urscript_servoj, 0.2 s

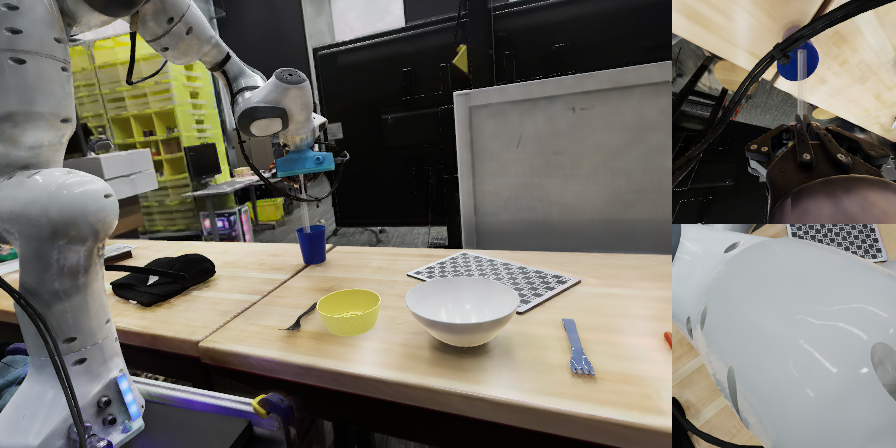R joints -7 8 -2 -122 54 152 -81, 664 -68 206, 54 30 -79, -46 89 2, 8. Camera -374 -594 371, 89 38 -23, 36 -92 -13
servoj([-0.1247, 0.1465, -0.0394, -2.1324, 0.9366, 2.6531, -1.4131])
rq_move(231)

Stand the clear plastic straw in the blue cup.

servoj([-0.1343, 0.2149, -0.0256, -2.1272, 1.0364, 2.6967, -1.5400])
rq_move(255)
